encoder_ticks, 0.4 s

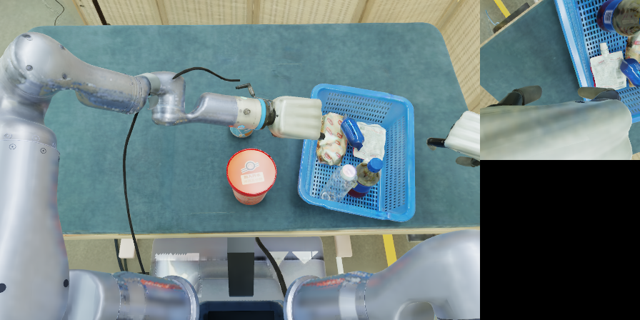R joints 11 -59 26 -42 -153 86 22, 315 -452 188, 13 -1 -99, 51 86 6, 47, tips -2 94 121, -14 134 143, -21 84 90, -36 87 74, -51 84 64. L joints -89 -80 -11 -81 108 31 6, 361 -125 189, 9 -10 -99, -11 -99 9, 46, tips 11 90 123, 30 130 147, 29 83 90, 42 89 75, 56 85 62. Camera -17 8 841, 43 -1 -90, 0 -100 1
2174,1372,2343,1574,303,3029,2294,47,-2,94,121,-14,134,143,-21,84,90,-36,87,74,-51,84,64,1040,1132,1926,1122,3272,2397,2120,46,11,90,123,30,130,147,29,83,90,42,89,75,56,85,62

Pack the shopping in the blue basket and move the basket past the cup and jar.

2175,1375,2343,1577,303,3034,2295,54,-2,95,121,-14,134,143,-21,84,90,-36,87,74,-51,84,64,1040,1138,1927,1116,3273,2398,2122,54,11,90,123,30,129,147,29,83,90,42,89,75,56,85,62
